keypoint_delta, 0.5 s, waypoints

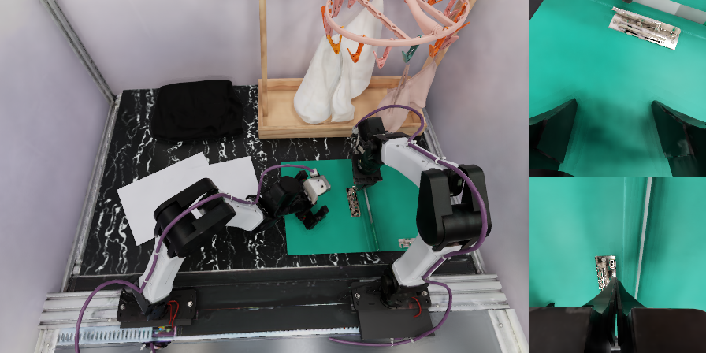R 277 854 431, -1 97 23, 100 0 3, 0. L 147 879 385, 82 44 38, 42 0 -91, 91. Camera 899, -1 88 48, 100 1 0

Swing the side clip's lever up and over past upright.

R497497503501500501501500501 L496508497498509494493509502
